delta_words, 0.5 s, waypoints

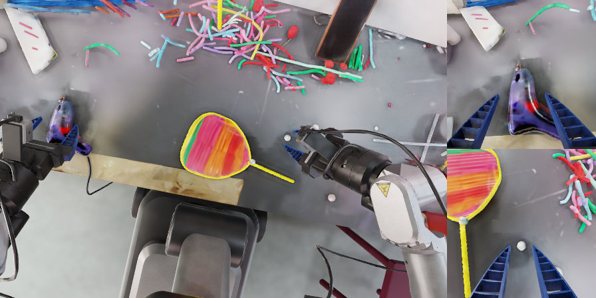R 237 669 -22, -41 87 28, 56 0 83, 37. L -352 670 14, 15 74 65, 98 0 -21, 81. Camera 699, 8 99 -6, 100 -8 0

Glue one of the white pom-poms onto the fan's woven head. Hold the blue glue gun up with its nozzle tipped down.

R left 6 down 12 away 6 tipaway 0 close 34 L right 3 down 9 away 11 tipaway 0 close 42
